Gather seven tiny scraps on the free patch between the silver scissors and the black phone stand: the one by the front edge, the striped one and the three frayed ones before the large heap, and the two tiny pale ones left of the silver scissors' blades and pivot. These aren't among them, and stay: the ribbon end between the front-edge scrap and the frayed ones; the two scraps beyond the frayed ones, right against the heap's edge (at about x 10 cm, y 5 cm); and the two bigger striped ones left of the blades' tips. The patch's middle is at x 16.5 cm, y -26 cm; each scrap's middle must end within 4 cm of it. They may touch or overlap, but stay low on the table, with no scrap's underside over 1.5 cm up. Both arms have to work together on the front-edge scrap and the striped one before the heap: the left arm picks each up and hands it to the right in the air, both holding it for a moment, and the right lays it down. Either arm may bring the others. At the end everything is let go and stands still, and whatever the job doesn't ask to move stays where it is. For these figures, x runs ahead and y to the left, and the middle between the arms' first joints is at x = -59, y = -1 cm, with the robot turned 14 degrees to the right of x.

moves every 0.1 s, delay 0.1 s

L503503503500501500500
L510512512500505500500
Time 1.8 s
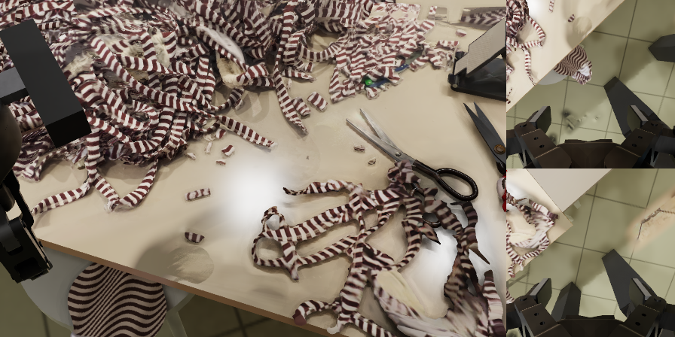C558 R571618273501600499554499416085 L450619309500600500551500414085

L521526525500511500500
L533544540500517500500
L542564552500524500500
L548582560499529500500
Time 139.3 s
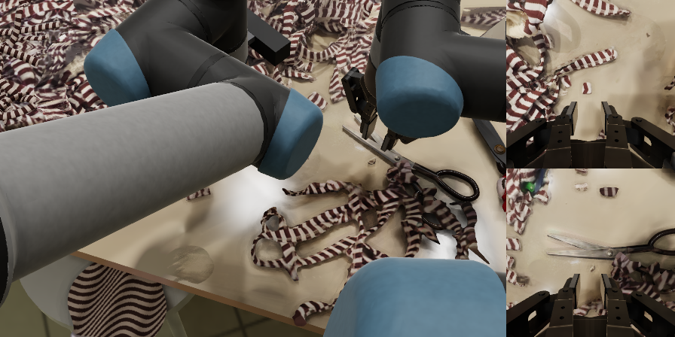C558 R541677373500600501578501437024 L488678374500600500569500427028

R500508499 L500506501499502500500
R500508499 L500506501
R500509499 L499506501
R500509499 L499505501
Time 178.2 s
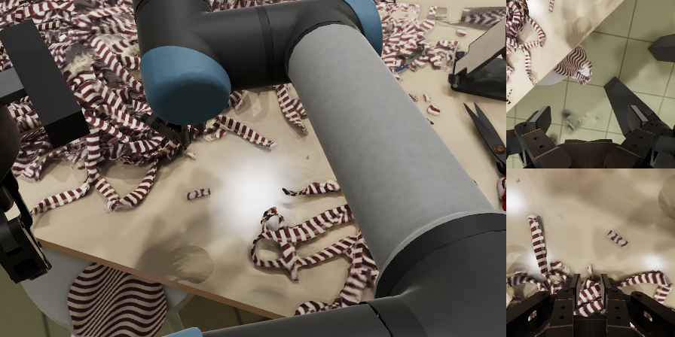C558 R477674373500600500438500422024 L450619309500600500551500414085

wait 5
R501502500
R501503500
R501504500
R501504500
R501505500
R501505500
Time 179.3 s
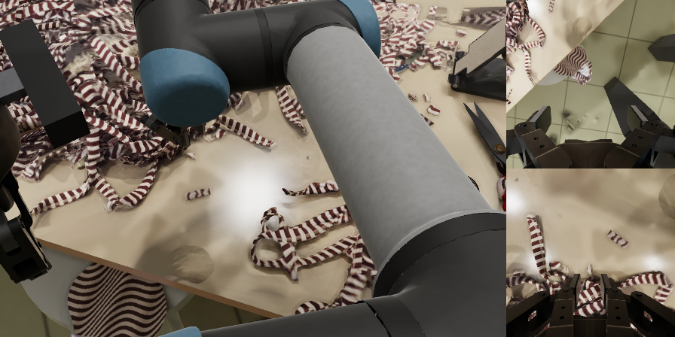C558 R477675373500600500438500422024 L450619309500600500551500414085

R501505500
R501505499
R501505499
R501505499
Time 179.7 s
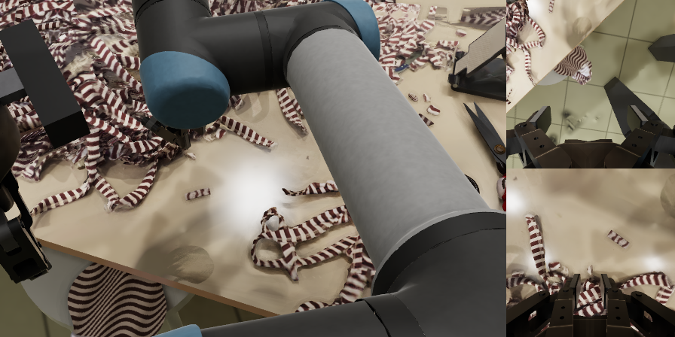C558 R477676373500600500438500422024 L450619309500600500551500414085

R501505499
R501505500
R501505500
R501505500
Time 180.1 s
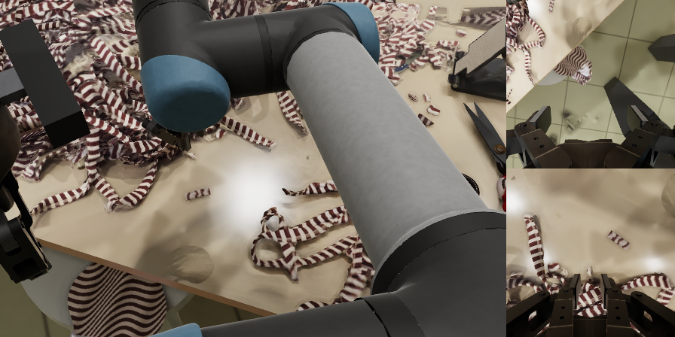C558 R477677373500600500438500422024 L450619309500600500551500414085

R501505500
R501505499
R501505499
R501505499
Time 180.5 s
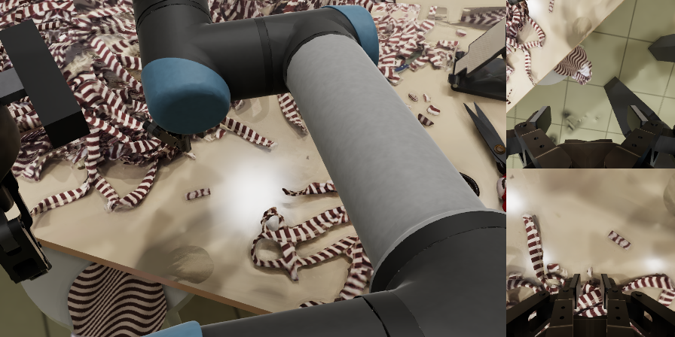C558 R477678373500600500438500422024 L450619309500600500551500414085

R501505499
R501505500
R501505500
R501505500
